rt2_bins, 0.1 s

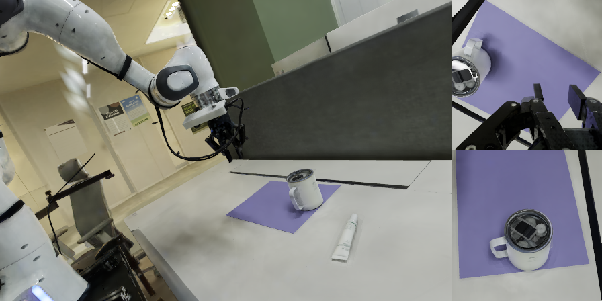R 566 -40 228, 4 2 -100, -55 83 -1, 35. Camera 180 -693 407, 48 86 -19, 77 -51 -39

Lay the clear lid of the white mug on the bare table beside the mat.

0 134 122 125 128 128 132 169
